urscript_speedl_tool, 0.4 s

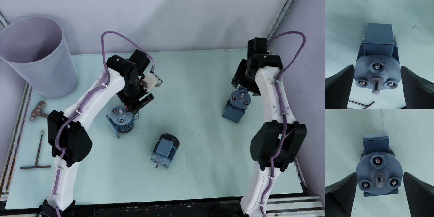R 346 776 510, 27 89 37, 87 -5 -50, 68. L -112 796 438, 10 99 12, 60 4 -80, 67. Camera 926, 2 88 47, 100 -2 0

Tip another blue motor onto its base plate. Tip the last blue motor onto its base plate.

speedl(in_tool([0.014, 0.013, 0.043, 0.03, -0.06, -0.03]), a=5) # right
rq_move(63) # right
speedl(in_tool([-0.001, 0.001, -0.002, 0.00, -0.01, -0.01]), a=5) # left
rq_move(63) # left
